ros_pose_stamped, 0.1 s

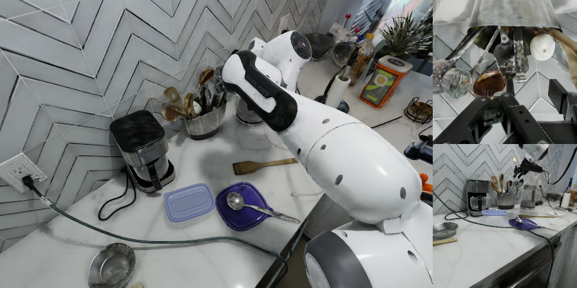R 782 -238 299, 71 6 -70, -6 100 3, 44. Camera 245 192 782, 53 -39 -75, -60 -80 0
pose: {position: {x: 0.7821, y: -0.2380, z: 0.2992}, orientation: {x: -0.023, y: 0.922, z: 0.024, w: 0.386}}
gripper: {position: 0.0441}

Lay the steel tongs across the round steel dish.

pose: {position: {x: 0.8120, y: -0.2387, z: 0.2690}, orientation: {x: -0.043, y: 0.897, z: 0.022, w: 0.439}}
gripper: {position: 0.0443}
